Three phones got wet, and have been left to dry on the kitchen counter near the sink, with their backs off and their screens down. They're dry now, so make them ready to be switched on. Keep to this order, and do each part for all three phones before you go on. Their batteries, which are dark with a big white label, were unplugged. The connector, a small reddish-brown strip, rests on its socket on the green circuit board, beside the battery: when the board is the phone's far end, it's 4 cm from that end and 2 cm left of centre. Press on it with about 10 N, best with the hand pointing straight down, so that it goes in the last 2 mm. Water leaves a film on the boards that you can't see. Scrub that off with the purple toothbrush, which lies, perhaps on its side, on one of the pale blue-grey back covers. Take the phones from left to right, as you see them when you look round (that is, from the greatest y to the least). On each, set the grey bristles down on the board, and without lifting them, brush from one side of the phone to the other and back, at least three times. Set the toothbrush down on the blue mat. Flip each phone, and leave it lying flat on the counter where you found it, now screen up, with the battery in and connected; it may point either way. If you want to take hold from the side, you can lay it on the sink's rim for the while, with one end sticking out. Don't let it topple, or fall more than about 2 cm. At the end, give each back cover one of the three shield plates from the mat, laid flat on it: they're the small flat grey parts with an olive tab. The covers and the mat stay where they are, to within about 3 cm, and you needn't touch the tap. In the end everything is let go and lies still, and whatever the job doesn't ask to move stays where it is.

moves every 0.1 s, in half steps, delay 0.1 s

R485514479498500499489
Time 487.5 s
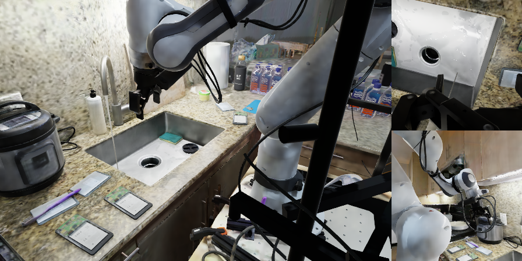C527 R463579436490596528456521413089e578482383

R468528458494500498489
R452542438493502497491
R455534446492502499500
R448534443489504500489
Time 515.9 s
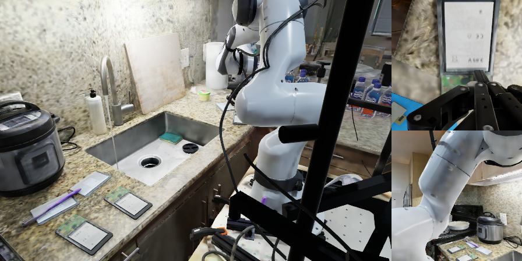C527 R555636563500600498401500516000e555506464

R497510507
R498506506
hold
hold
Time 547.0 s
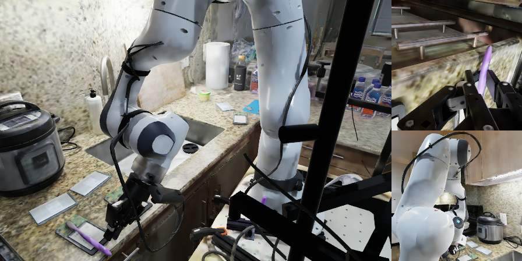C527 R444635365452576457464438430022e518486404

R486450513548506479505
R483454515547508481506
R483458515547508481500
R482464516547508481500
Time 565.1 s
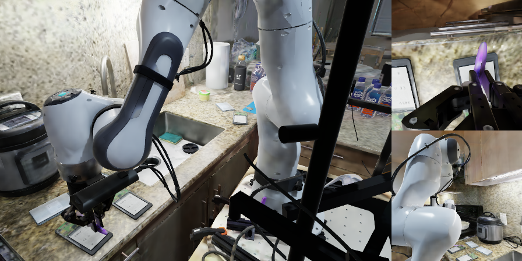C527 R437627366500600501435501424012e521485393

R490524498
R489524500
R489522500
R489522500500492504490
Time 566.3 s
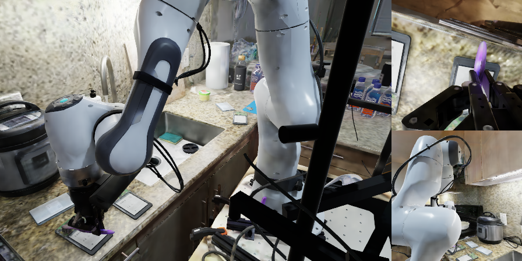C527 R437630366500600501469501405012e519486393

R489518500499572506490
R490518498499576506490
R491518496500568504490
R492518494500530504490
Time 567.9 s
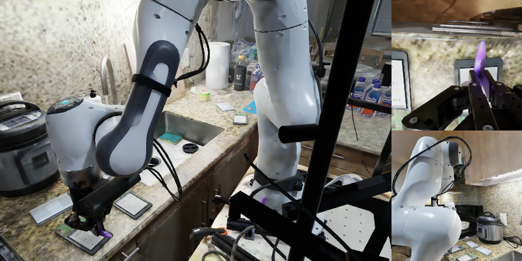C527 R437631366500600501443501418012e518487393

R492518494500498504490
R492518494500458504490
R491518496501430503490
R491518496501426503490
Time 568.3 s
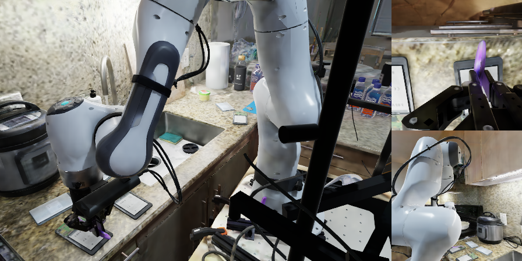C527 R437632366500600501445501417012e518487393

R490518498501432503490
R489518500500470504490
R487518501500502504490
R487518499499542506490
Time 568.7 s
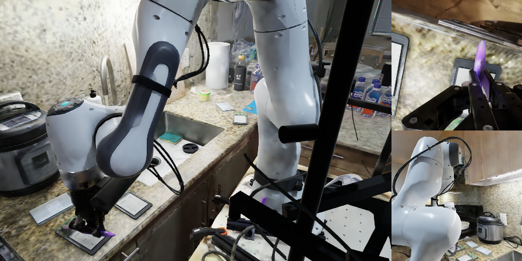C527 R438632366500600501468501405012e518487393

R487518499499572506490
R490518498499576506490
R491518496500568504490
R492518494500530504490
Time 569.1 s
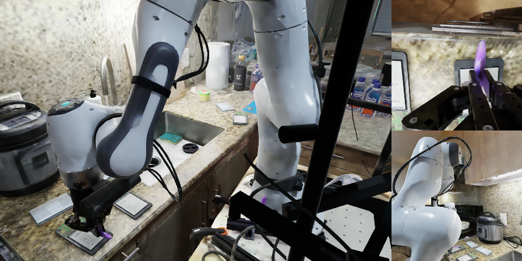C527 R437632367500600501443501418012e518487393

R492518492500498504490
R492516494500460504490
R492516494501430503490
R491518496501426503490
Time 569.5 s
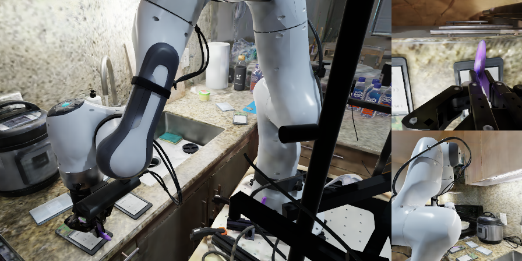C527 R437633366500600501445501417012e518487393

R490518498501432503490
R488518502502470505490
R488518502502504505490
R487518499500542504490
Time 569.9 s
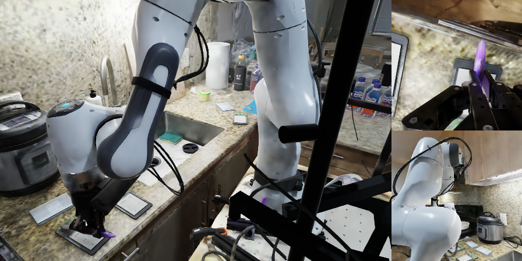C527 R437633366500600501469501405012e517487393

R487518499499572506490
R487518499499576506490
R489518495499568506490
R491518492500530504490
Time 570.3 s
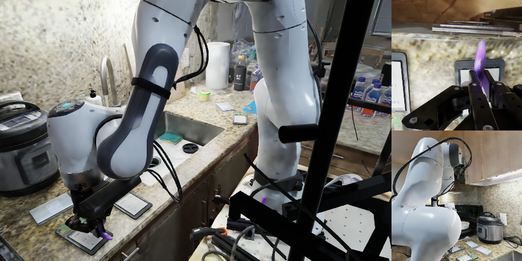C527 R437633367500600501443501418012e517487393

R492518492500498504490
R492518494501458503490
R491516496501430503490
R491518496501426503490
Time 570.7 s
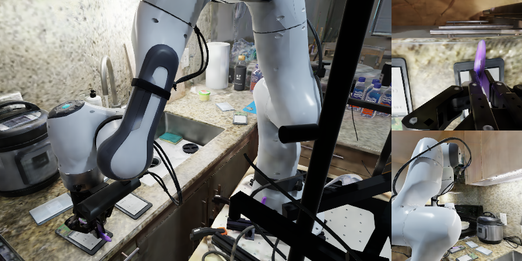C527 R437633366500600501445501417012e517487393

R488518497501432503490
R487518499500470504490
R487518499500504504490
R487518499500544504490
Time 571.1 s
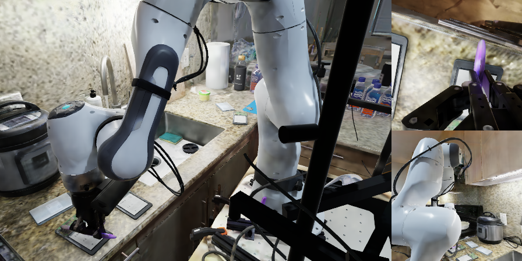C527 R438634366500600501469501405012e517488393

R487516499499572506490
R488518497499570506490
R489518495499560506490
R491494492500534504490
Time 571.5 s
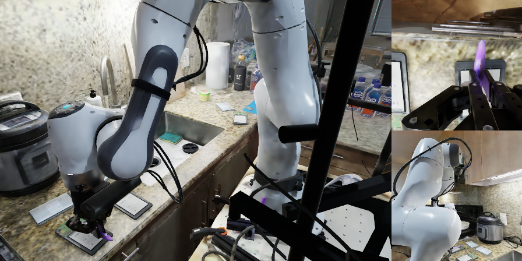C527 R437634367500600501444501417012e517488393

R491472492500514504490
R492448494500504504490
R494430498
R499442497
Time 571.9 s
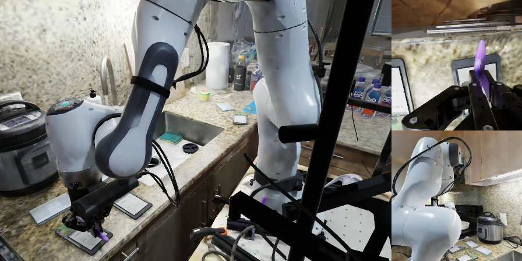C527 R436631366499600501437500422012e518487393

R502460496
R504482495
R507498494
R507504494
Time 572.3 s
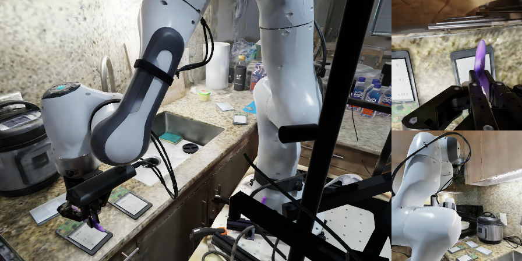C527 R435624366498600501437499423012e523484394

R507506494
R506506496
R504504500
R501504503
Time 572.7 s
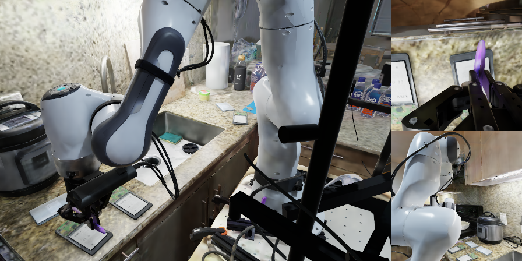C527 R436624365498600501437500422012e523484393

R498502504
hold
hold
hold
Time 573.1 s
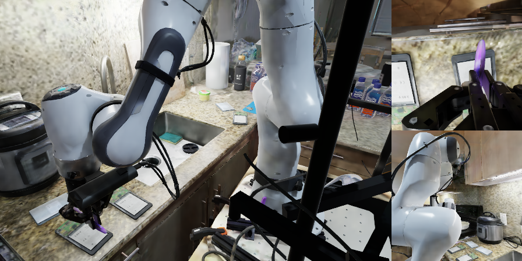C527 R436625366498600501437500422012e523484393

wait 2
R508500521499504497490e507496505
R537498572498508490490e526488520
R578494629493514482490e552476535
R621488666487518475490e582468548
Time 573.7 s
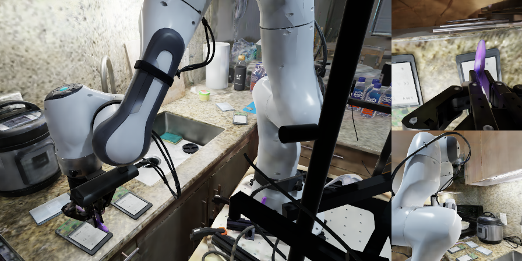C527 R438626370501600500435501424012e524484394

R640480666482520475490e598464550
R625476625484516480490e595468538
R587476567489508489490e571478522
R550480521495502496490
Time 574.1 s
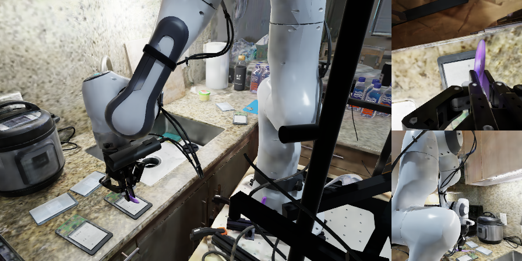C527 R454626393512599492427503431012e532481400

R525484498
R514488493
R509490495
R507492499
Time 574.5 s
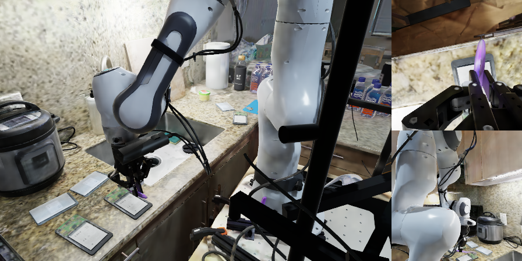C527 R458624394512599491427503432012e536479401

R506492501
R504494500
R502496501
hold
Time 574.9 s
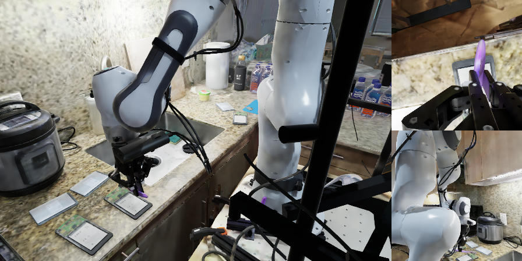C527 R458624394513599491427503431012e537479401

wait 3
R499512502
R498522499500498500490
R498528499
R494534499
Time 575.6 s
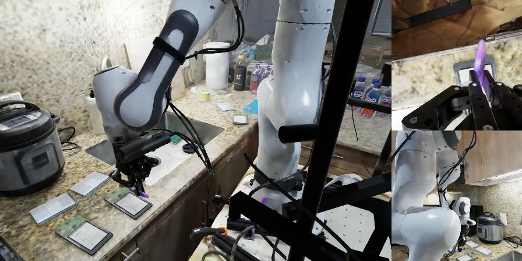C527 R459624394514599491427504431012e537479401

R489536500
R487536499
R487534499
R487532499
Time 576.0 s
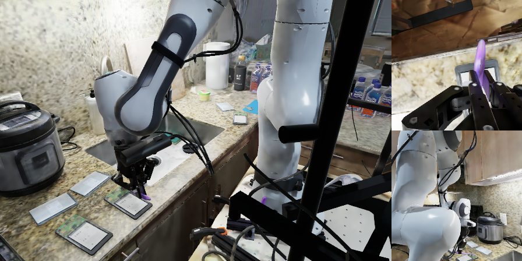C527 R460626394514599491428504431012e535480401

R486528498
R486526498
R486524498
R486524498
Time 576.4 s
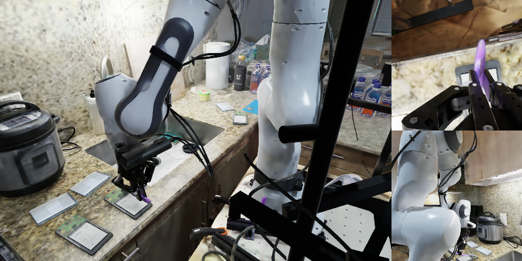C527 R460628394514599491428504431012e534480401

R486524498498492504490
R488526497498484504490
R488524497495456507490
R487522499492432509490
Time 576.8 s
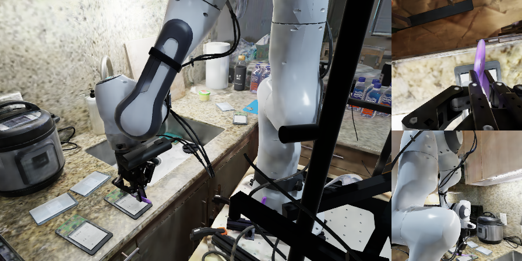C527 R460629394514599490431503427012e533480401

R487520499492428509490
R488520497492434509490
R488520497498472506490
R486522496501506503490
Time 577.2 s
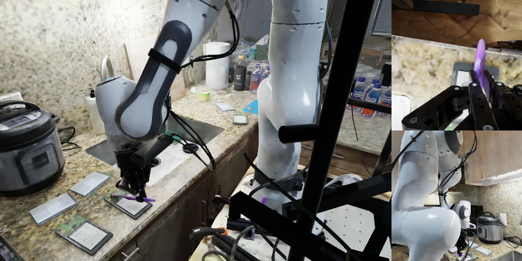C527 R460630394514598490458497409012e532481401

R486520496507544499490
R488520497510572496490
R487520499513576495490
R487520499510570496490
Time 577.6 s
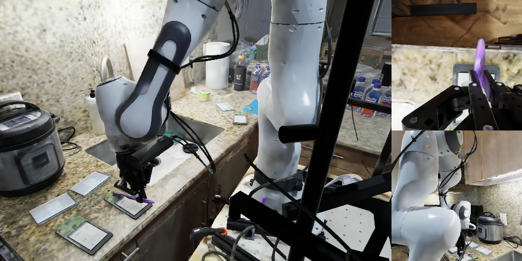C527 R460630394514598490442500418012e532481401

R487520499507532499490
R486520498501498503490
R486518498497458507490
R486518498492430509490
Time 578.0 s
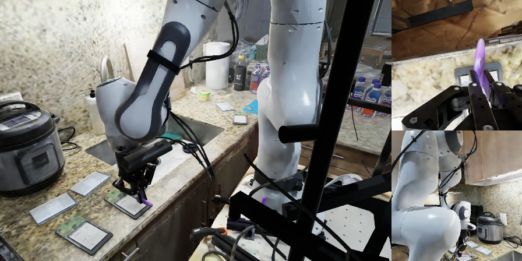C527 R460631394514598490431503428012e531481401

R486518498492428509490
R486518498493434510490
R486520498498472506490
R487520499503504503490
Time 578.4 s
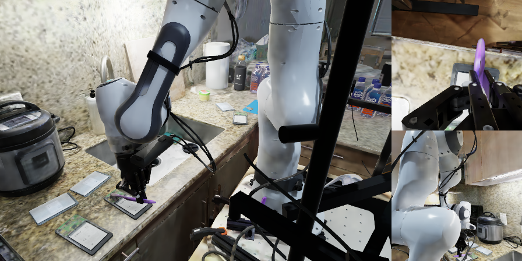C527 R460631394515598490457497410012e531481401

R487518501507544499490
R487518501512572497490
R487518501513576495490
R487518501512570497490
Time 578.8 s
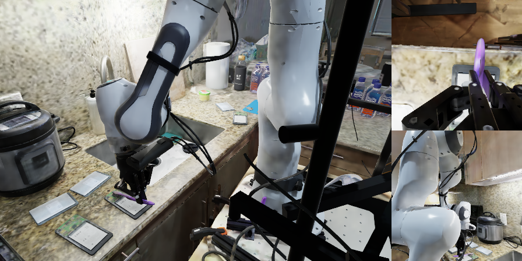C527 R460631394514598490442500419012e531481401

R487518501507532499490
R487518501501498503490
R487518501497458507490
R487518501492430509490
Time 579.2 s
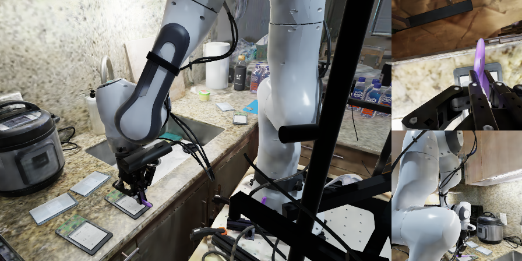C527 R460631394514598490431502428012e531481401

R487518501492428509490
R487520499494434508490
R487520501498472506490
R487520501503504503490
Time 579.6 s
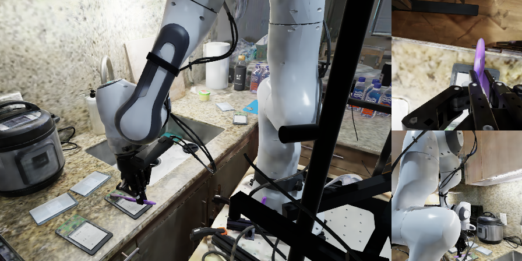C527 R460632393515598490457497410012e530481401

R487518501509544499490
R487518501512572497490
R487518501513574495490
R487518501510568496490
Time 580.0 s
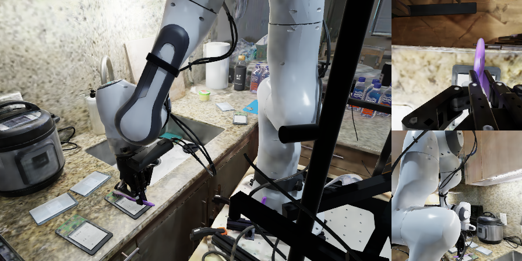C527 R460632394514598490442500419012e530481401

R487518501507530499490
R487518499501498503490
R487518499497460507490
R487518499492430509490
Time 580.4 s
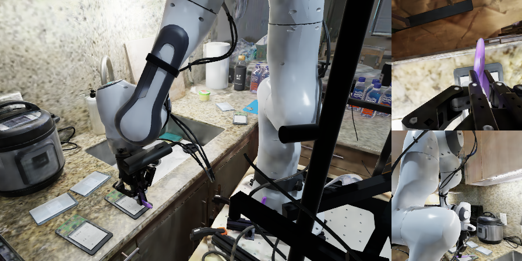C527 R460632394514598490431503427012e530481401

R487518499492428509490
R487518499492434508490
R487518499498472506490
R485518500503504503490
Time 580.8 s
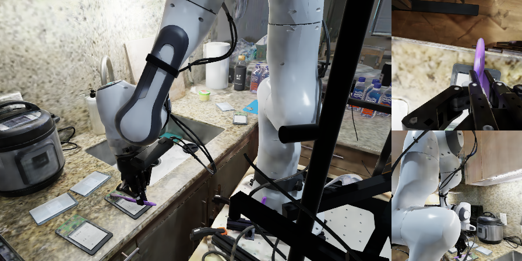C527 R460633394515598490457497410012e530481401

R485518500509544499490
R487518501512572497490
R487518499513576495490
R487518499510568496490
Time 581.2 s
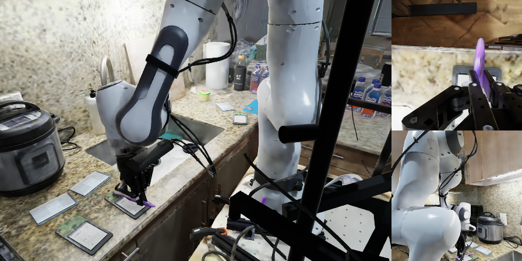C527 R460633394514598490442500419012e529481401

R487518499507532499490
R487518499501498503490
R487518499497460507490
R487518499492430509490
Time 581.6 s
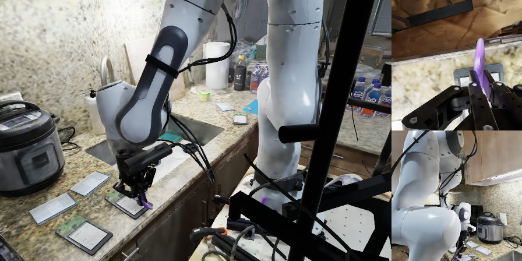C527 R460633394514598490431503428012e529481401

R487518499492428509490
R487518499492434508490
R486518498498472506490
R485518500503504503490
